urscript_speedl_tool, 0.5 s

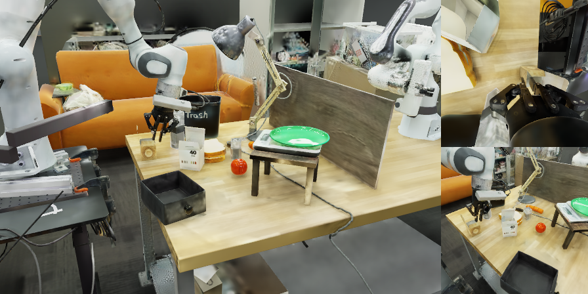R -241 496 1319, -26 96 -7, -93 -27 -24, 20. Camera 576, 0 38 93, 100 0 0

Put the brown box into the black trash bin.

speedl(in_tool([0.001, 0.005, 0.032, 0.00, 0.00, 0.00]), a=5)
rq_move(200)
